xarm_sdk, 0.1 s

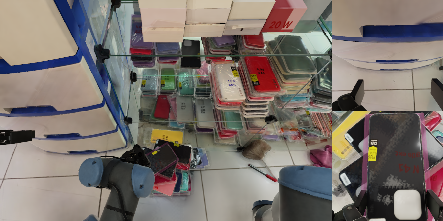R 342 61 129, 24 -39 -89, -85 -53 0, 80. L 368 393 426, 47 0 -88, 3 -100 2, 88. Camera 162 -19 916, 50 -1 -87, -1 -100 0
right.set_servo_cartesian([342.1, 60.8, 128.7, 179.9, -27.0, -58.0])
right.set_gripper_position(776)
left.set_servo_cartesian([367.9, 393.4, 426.0, 178.9, -27.8, 2.2])
left.set_gripper_position(850)

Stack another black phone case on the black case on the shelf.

right.set_servo_cartesian([345.0, 61.7, 137.6, 179.9, -27.0, -61.7])
right.set_gripper_position(674)
